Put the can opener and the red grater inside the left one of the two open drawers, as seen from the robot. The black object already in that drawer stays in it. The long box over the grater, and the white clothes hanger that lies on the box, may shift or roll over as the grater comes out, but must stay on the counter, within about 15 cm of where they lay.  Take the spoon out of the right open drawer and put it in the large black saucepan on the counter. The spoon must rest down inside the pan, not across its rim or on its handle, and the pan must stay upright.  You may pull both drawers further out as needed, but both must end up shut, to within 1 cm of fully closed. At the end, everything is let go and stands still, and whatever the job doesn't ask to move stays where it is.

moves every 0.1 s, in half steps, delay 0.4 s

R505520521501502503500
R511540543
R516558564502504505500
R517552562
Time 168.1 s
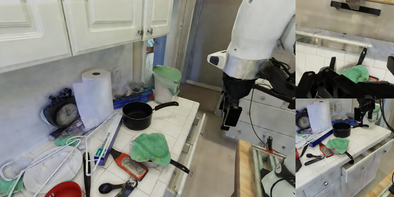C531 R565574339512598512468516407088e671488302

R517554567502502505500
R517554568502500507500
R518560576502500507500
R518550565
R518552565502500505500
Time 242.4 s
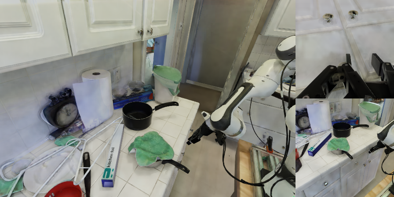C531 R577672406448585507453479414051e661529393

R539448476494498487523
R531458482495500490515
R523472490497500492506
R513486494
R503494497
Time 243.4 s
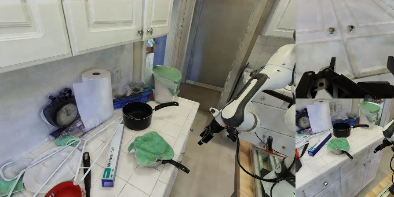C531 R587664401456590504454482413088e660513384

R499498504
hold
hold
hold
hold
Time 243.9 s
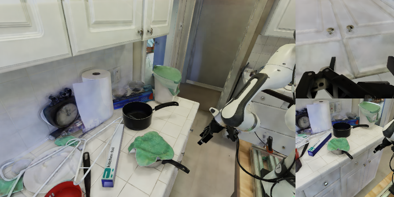C531 R587663401456590504453481414088e660513383

hold
hold
hold
hold
hold
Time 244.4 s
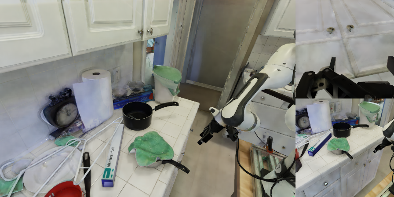C531 R587663401456590504453481414088e660513383

hold
hold
hold
hold
hold
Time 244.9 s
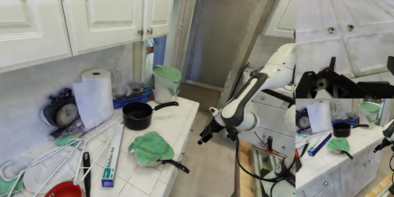C531 R587663401456590504453481414088e660513383

done
